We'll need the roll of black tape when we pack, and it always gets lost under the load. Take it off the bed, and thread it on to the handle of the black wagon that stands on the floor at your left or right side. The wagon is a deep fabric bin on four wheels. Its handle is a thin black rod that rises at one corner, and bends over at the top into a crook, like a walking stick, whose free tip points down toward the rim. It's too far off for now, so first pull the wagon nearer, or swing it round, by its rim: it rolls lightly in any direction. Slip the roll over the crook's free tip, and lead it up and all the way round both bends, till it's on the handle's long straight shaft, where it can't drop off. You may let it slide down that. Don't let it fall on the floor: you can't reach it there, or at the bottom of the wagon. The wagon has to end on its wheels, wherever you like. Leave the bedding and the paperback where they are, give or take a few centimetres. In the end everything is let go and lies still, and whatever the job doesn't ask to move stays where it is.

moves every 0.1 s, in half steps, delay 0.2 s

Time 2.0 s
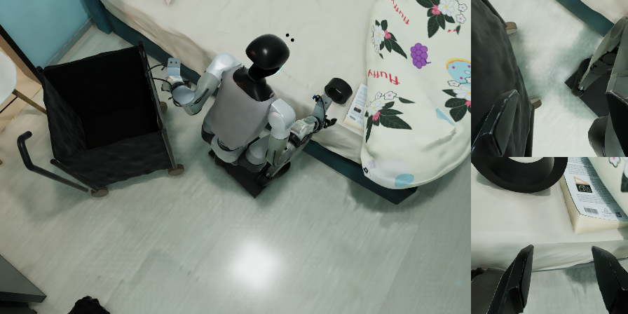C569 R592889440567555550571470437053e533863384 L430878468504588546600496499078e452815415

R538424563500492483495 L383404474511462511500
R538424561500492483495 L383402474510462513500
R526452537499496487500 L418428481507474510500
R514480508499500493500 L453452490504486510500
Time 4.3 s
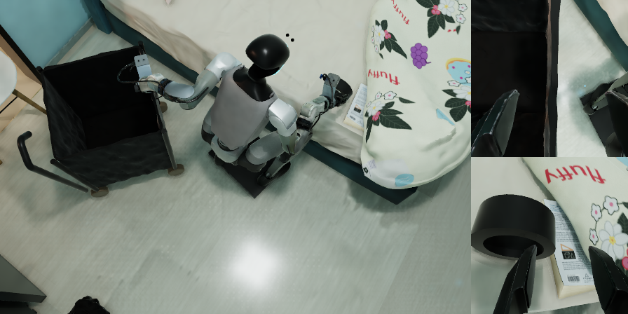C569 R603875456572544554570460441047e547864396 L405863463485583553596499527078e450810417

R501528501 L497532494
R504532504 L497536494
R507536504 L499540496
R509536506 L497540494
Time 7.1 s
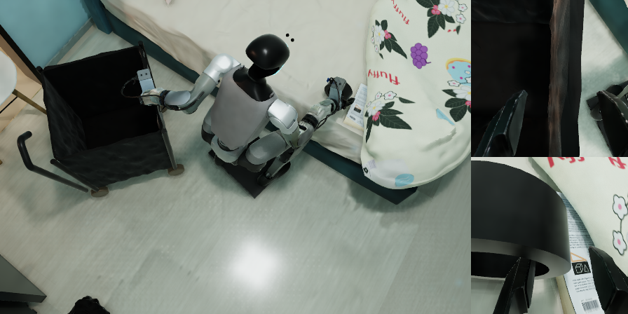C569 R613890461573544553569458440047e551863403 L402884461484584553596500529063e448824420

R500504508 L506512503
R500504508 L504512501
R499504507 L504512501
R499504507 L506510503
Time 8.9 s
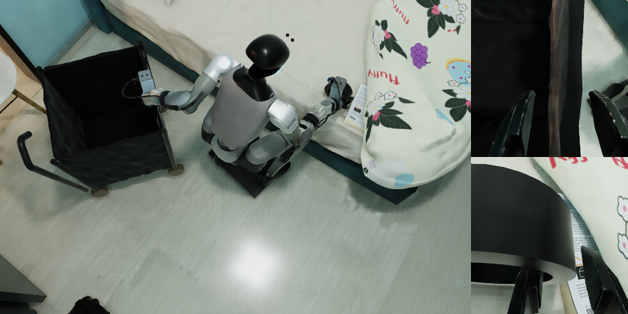C569 R614891462572544553569460440026e551863404 L403886462485584552596500528039e448825421

R500500500500502500482 L496500499499500501484
R500500500499500499482 L497500500499500501485
L497500500499500501485
R500492500 L499500510500496500490
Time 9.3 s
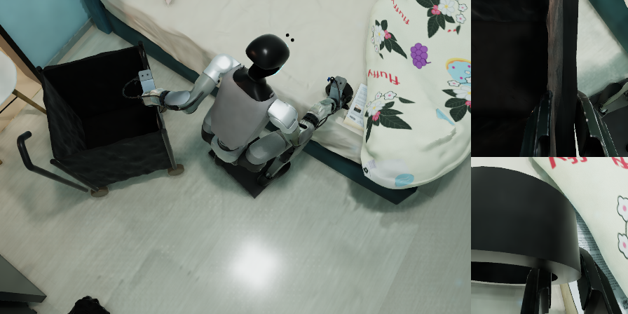C569 R614891462572544553569460440019e551863405 L403886462486584552596499527017e448825421

R500486500 L499500521499492501490
R500478500500498500490 L499500530500488500490
R503472500 L504500538503488497490
R503472497501496499490 L503500540503488497490
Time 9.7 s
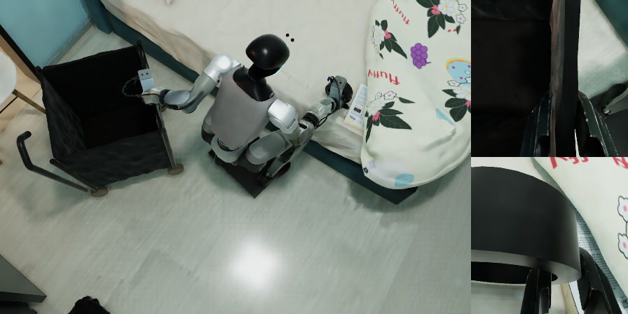C569 R613890462572545553569460440019e551863404 L402887463483585550596502529016e447825421

R503474497 L503500540503488497490
R504474499 L504500538503488497490
R503482497 L504500527503490497490
R501482501500496497490 L504500527503490497490
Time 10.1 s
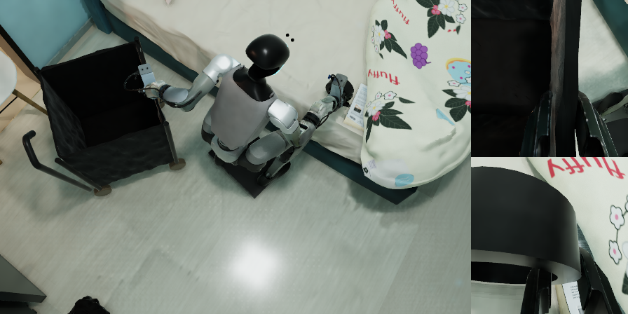C569 R613887463571545555571460442019e552863403 L402887469480585549593502535017e445825423

R497482506500492497490 L503500528503490497490
R494482509501488499490 L503500534501488499490
R492484511501488499490 L503500537501488499490
R490484510501488499490 L503500537503488497490
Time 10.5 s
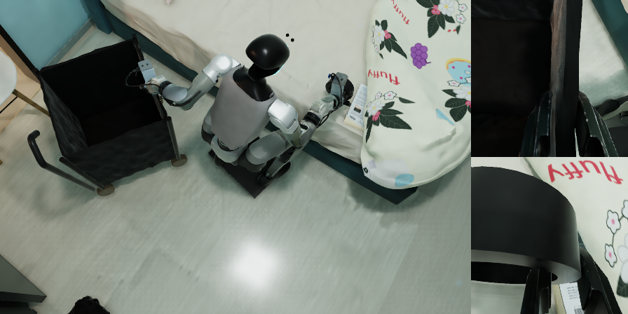C569 R613884463569545557572460444019e553862403 L402887474477585548591501541017e444826425

R490486510501488499490 L504500535503488497490
R490484510501488499490 L504500535501488496490
R494488506501492499490 L504500524500490497490
R494488506501492499490 L504500524500492497490
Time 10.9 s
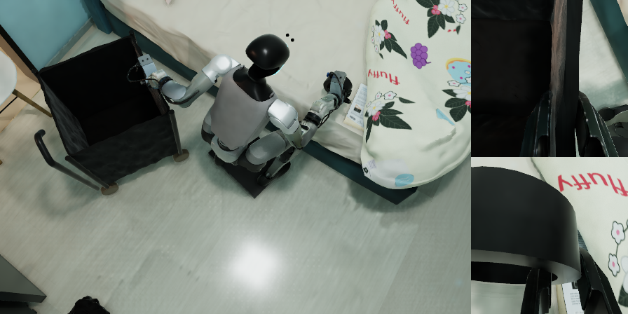C569 R611882465565545561576460449019e553862402 L402887479474585547589502546017e443828428

R493488507501492499490 L503500525501490499490
R492486509500490497490 L502500533501488499490
R492486509500488497490 L502500535501488499490
R492484509501488499490 L503500534501488499490
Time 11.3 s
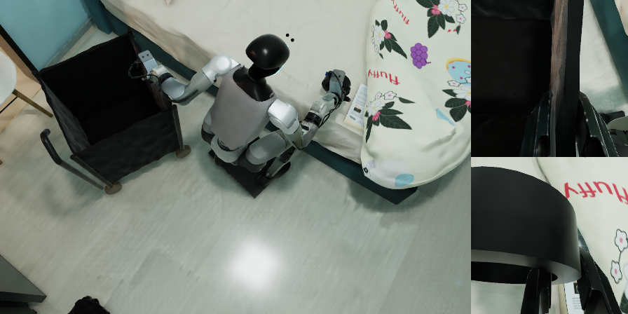C569 R609880467561545566579461453019e554861401 L402887485472585545586501551017e441830432

R492482509501488499490 L503500534501488499490
R492482511503488497490 L503500531500488497490
R496486507503492497490 L502500521500492497490
R494484509503492497490 L502500521500492497490
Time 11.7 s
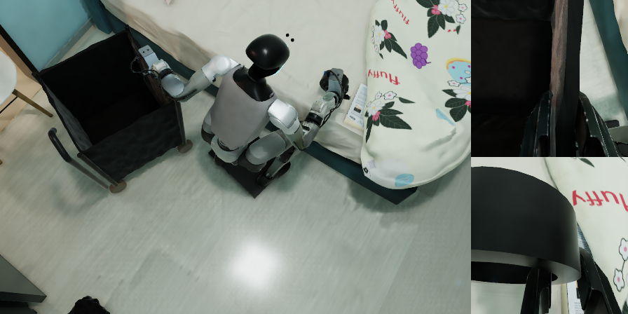C569 R607879469556545570582461459019e555861400 L402887491469584543582501557017e440832436

R494480509503490497490 L503500525501492499490
R493480510503488497490 L503500534501490499490
R494480511503490497490 L503500534501490499490
R493478513503488497490 L503500534501490499490
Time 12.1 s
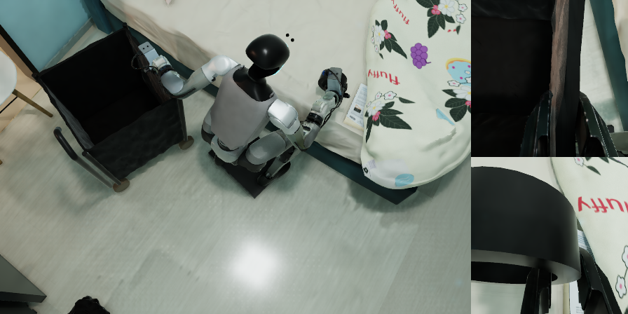C569 R605878470552545573585461464019e556860400 L402887495467585541579501561017e439834440

R493478513503488497490 L503500534501490499490
R493480513503488497490 L503500534501490499490
R496482510503492497490 L503500525500492497490
R497482508503492497490 L503500525500494497490
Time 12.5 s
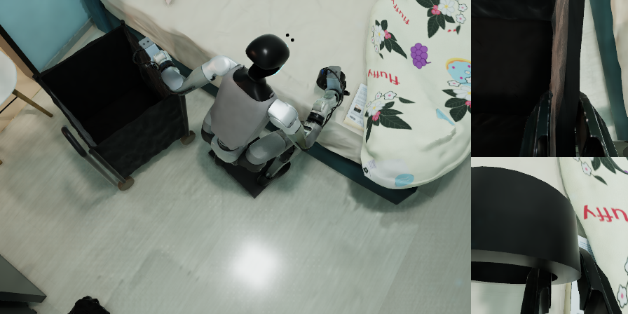C569 R604876472547545576587461470019e557859399 L402887501464585539575502566017e439836446

R494480509503492497490 L503500528500492497490
R494478511503490497490 L504500533501492499490
R493478513504488499490 L506500537501492499490
R494480511504488499490 L506500537501492499490
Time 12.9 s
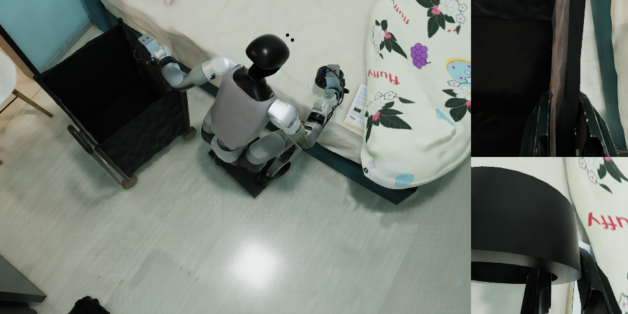C569 R602874473542544579588461475019e558859399 L402887505462585537572502569017e439836451

R493480510503488497490 L504500538501490499490
R494480509501490499490 L506500537501490499490
R499484507501494499490 L504500527501494499490
R497482508504492499490 L503500525501494499490
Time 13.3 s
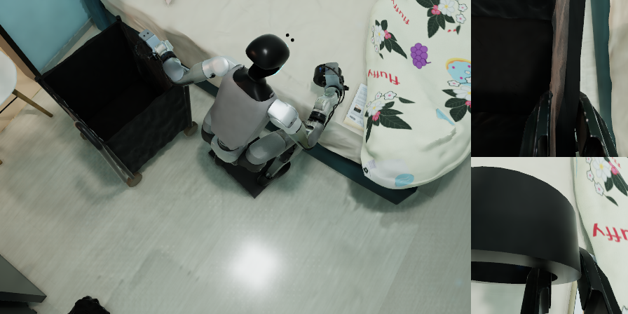C569 R600872475536544582590461481019e560858400 L402887511460585535568502574017e440837457

R497484508503492497490 L504500530501494499490
R496482510503490497490 L504500538501492499490
R496482510501490499490 L506500540501492499490
R496482510501490499490 L504500541501492501490
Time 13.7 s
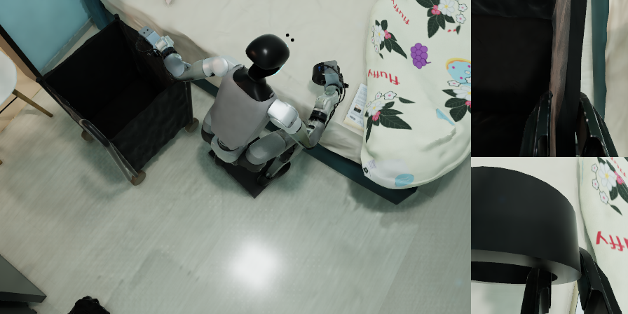C569 R598870477532543584591461486019e561857400 L402887515459585533564501577017e441837462

R496482510503490500490 L506500540501494501490
R496482507503490500490 L504500538501494501490
R500484506501492499490 L503500528
R503484503 L503498517500500500540
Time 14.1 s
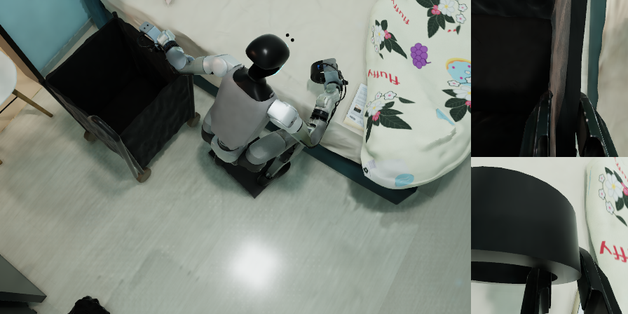C569 R596868479525543587592461493019e562856401 L402887521458585530559500581017e442836469

R503484503 L504494510499502501540
R499472507504496499490 L509486511500504500540
R494460511504494499490 L511476514503506500521
R493454513504492499490 L513454518507506501510
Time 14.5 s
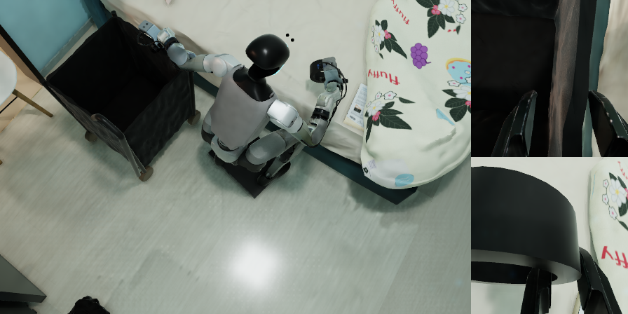C569 R595866480522544587592461496019e563855401 L401887521456585527556502583052e443835472

R492456511501494499490 L514440523510506504500
R493460510501494499490 L520438520511506508500
R493460510501494499490 L527440518514508511500
R493460510501494499490 L540444520520510523500
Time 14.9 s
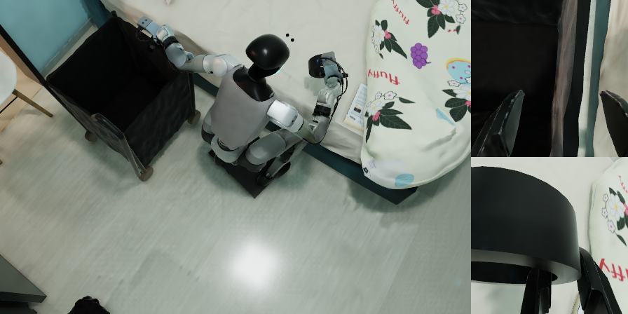C569 R592860483518542589592461500019e566853403 L400879521452583528555504583069e442835470

R492458511503494500490 L551446522526510531500
R492458511503494500490 L558446524528508537505
R493458510503494500490 L560440525530510541505
R494458511501494499490 L558444521528510542500
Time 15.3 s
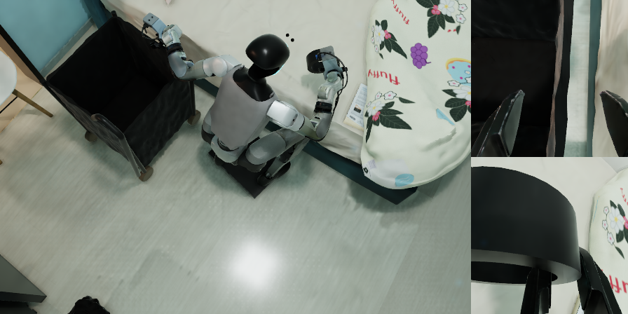C569 R590854485513542590592461505019e568851406 L405872521442573535556505583070e443841463

R494460511500494500490 L559446520528510542500
R494460511500494500490 L561446518528508542500
R494460509501494501490 L561446518528508542500
R494460509503494500490 L562446517528508542500
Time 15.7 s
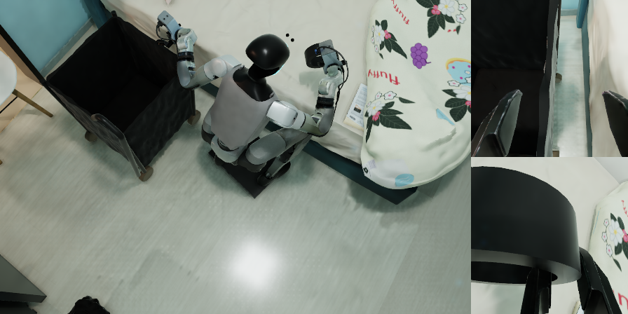C569 R587847488508542590591460510019e570848409 L413863522427551545556507583073e447848458

R496458510503494500490 L562448514528510542500
R494458511501494499490 L564448512528510542505
R497460511500494500490 L565448514527510541505
R503476506 L548464514520508525500
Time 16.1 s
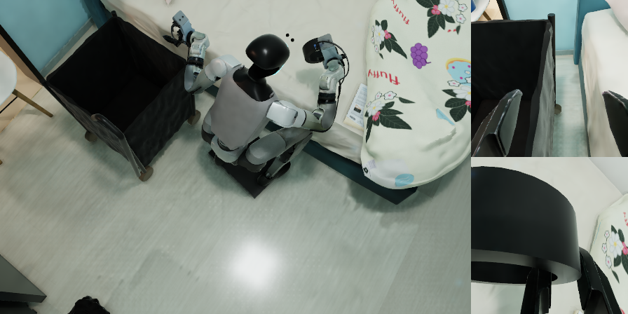C569 R584840490503541591590460515019e572844412 L420855523418524551555511583074e451853455

R508488500 L531480511511508511500e517514503
R511494497 L520492508507506501500
R511492497 L517494508504506499500
R513492499 L513492507504506499500
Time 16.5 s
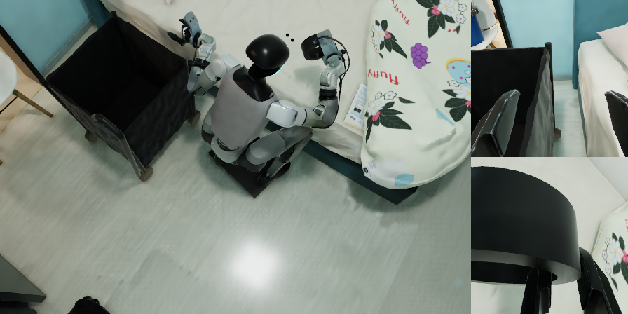C569 R583837491500542591590460519019e574841415 L426850524416507554554512583077e453854455

R513492499 L514494508504506499500
R510492499 L510496507
R506490500 L507498504
R503492500 L504500501
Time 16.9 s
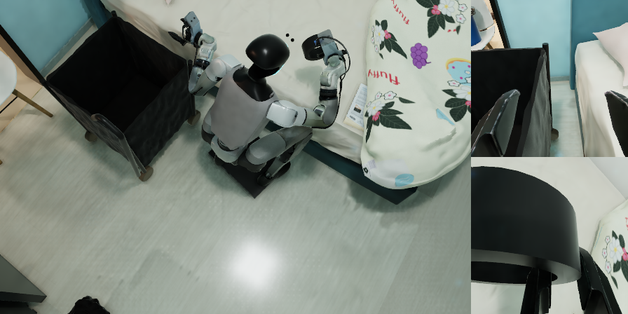C569 R583838491501543590590461518019e574841415 L427850524417506555555511583077e454855455

R501496501
hold
hold
L509500506500504500500e500500503
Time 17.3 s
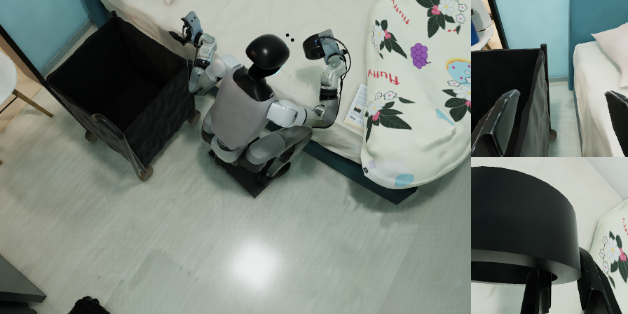C569 R584837491501542591590460517019e574841415 L427850524417506556556510582077e454855455

L527502521501512499500e501500507
L555502541504526496500e503502514
L588500559508542494500e506502520
L621498569511556494500e507502524
L654494571514568494500e509502531
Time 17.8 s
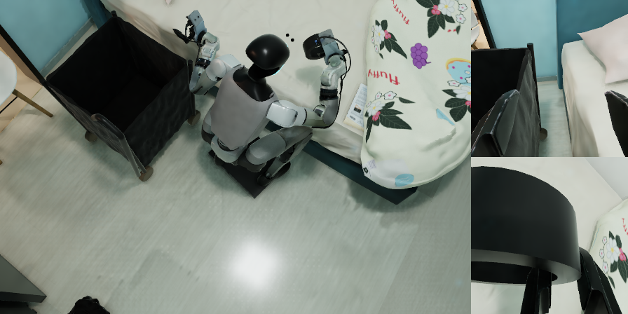C569 R584836491501542591590460517019e574841415 L434850529424507564564507576077e455856457

L686488566516578496500e510500535
L711484549517586494500e513500538
L729480524518594493500e514498540
L739478495518598493500e514498540
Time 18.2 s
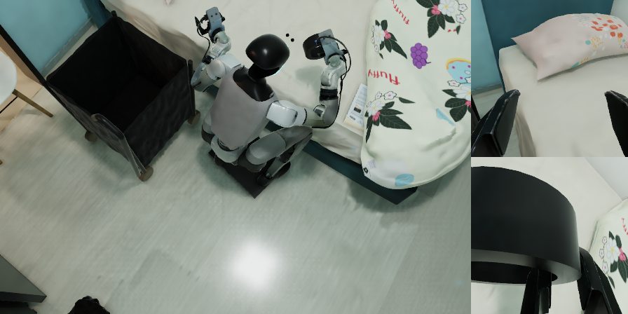C569 R584836491501542591590460517019e574841415 L462848542457502590590499543077e457856462

L742474461520602494500e517496540
L734476428520604494500e517494540
L717478397521602496500e516492538
L695482372518600496500e517492537
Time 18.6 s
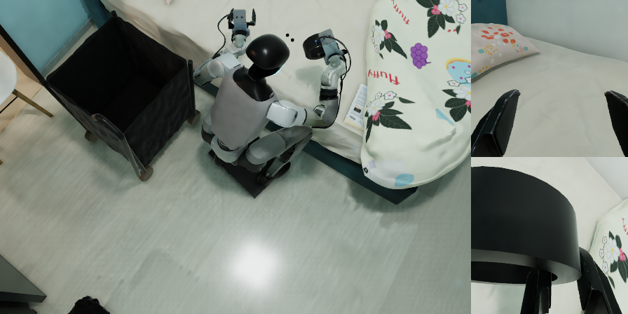C569 R584836491501542591590460517019e574841415 L504844541516491598598493483077e459855469

L666488355517596497500e517490534
L635492347516590499500e514490531
L605496345516584499500e513488530
L576502353511574500500e511490525
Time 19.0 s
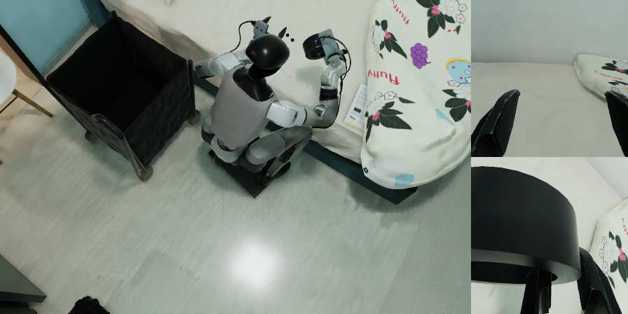C569 R584836491501542591590460517019e574841415 L538840519568480570571496430077e462854475

L550506370508564500500e510490521
L532506391506552500500e509492517
L519502418504540499500e507494513
L511502449504524499500e506496508
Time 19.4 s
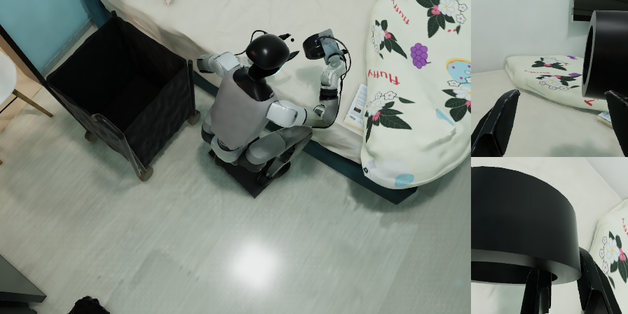C569 R584836491501542591590460517019e574841415 L552841494591476533534503406077e463852479

L507498476501512499500e504498507
L503498492
hold
hold
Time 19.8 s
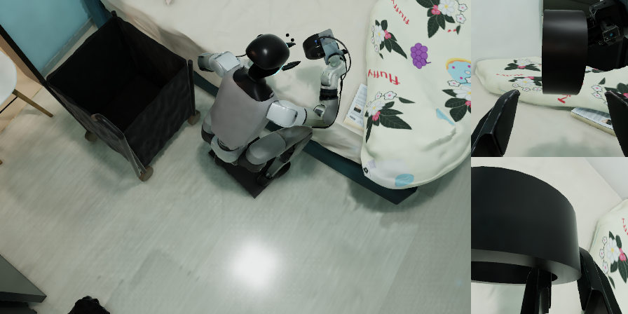C569 R584836491501542591590460517019e574841415 L554841485595475519520504402077e464851481

hold
L501496501
hold
hold
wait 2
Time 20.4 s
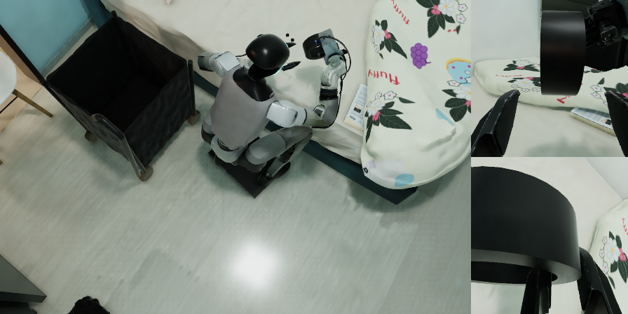C569 R584836491501542591590460517019e574841415 L554841485595475518520505402077e464851481

L510498501500500500493
L518496504500500500493
L523500506
L520504506
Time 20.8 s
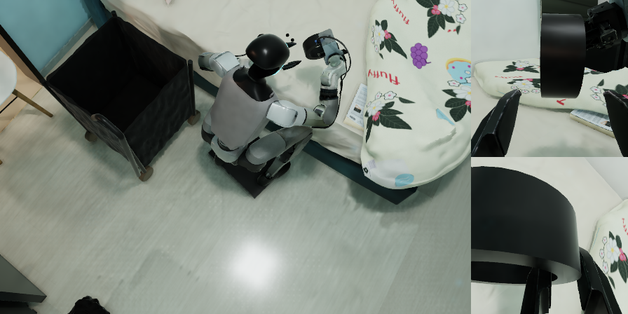C569 R584836491501542591590460517019e574841415 L555840485595474518520505402073e465851481

L518504504
L517502506
L516502504
L516502504
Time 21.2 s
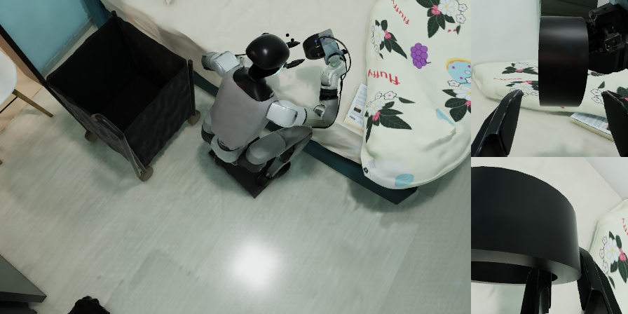C569 R584836491501542591590460517019e574841415 L558839486595474518519505402071e468852482

L513502504
L513504504
L511504503
L511502503
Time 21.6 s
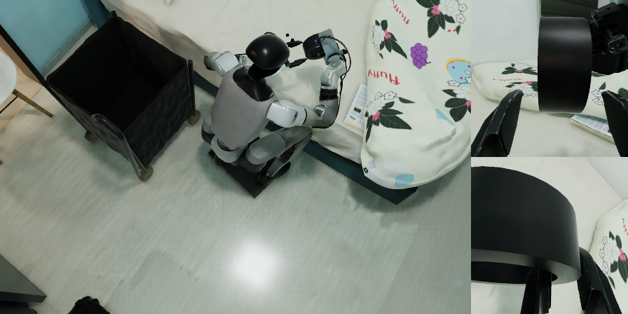C569 R584836491501542591590460517019e574841415 L560839486595474518520505402071e471853483

L508502503
L508502503
L508500503
L508500503
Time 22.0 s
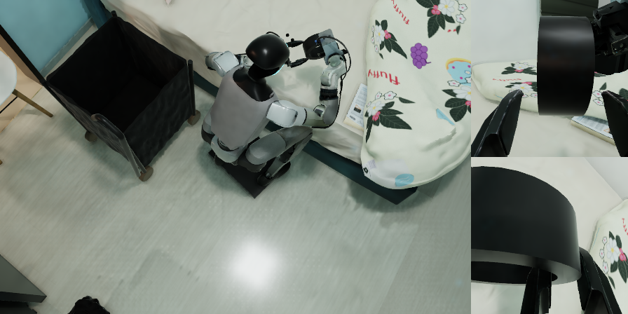C569 R584836491501542591590460517019e574841415 L562839487595475518520505402071e472853483

L508502503
L508502503
L507502501
L507500501
